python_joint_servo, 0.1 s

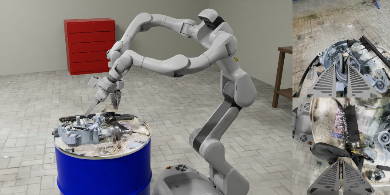R joints 59 -33 -137 -87 39 -25 52, 542 -210 94, 0 0 -100, 98 19 0, 9. L joints -15 9 50 -58 -62 66 21, 758 3 162, 55 -19 -81, -42 -90 -7, 33. Camera 1021 1686 865, -32 -88 -34, -94 34 0
right.servo_j([1.026, -0.575, -2.385, -1.521, 0.674, -0.431, 0.915])
right.gripper.move(0.009)
left.servo_j([-0.256, 0.164, 0.870, -1.004, -1.085, 1.156, 0.365])
left.gripper.move(0.033)

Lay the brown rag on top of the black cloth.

right.gripper.move(0.028)
left.gripper.move(0.034)
